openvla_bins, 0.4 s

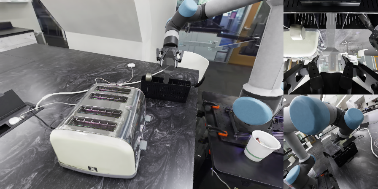R 126 -140 650, -17 89 -43, 98 13 -13, 53. Camera 462, 3 -82 -57

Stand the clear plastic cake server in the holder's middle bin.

128 140 139 129 128 128 220
